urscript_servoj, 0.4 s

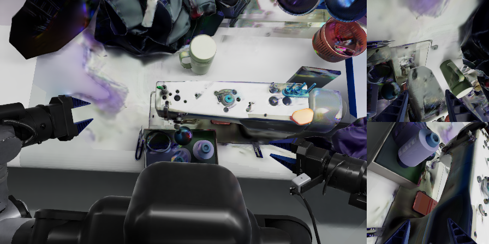R joints 41 -65 -37 -124 53 -66 -47, 234 -273 243, 28 78 -57, 67 27 70, 45. L joints -1 49 33 -133 84 96 -29, 321 273 252, 43 -40 -81, 90 14 41, 46. Camera 117 -19 1063, 22 1 -97, 5 -100 0
servoj([0.7192, -1.1326, -0.6498, -2.1580, 0.9178, -1.1467, -0.8129]) # right
rq_move(144) # right
servoj([-0.0227, 0.8588, 0.5809, -2.3196, 1.4676, 1.6682, -0.5051]) # left
rq_move(143) # left

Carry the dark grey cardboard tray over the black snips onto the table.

servoj([0.5203, -1.2151, -0.4547, -2.1479, 1.0306, -1.1557, -1.0657]) # right
rq_move(166) # right
servoj([0.0732, 0.8933, 0.5074, -2.3561, 1.5149, 1.6179, -1.1114]) # left
rq_move(166) # left
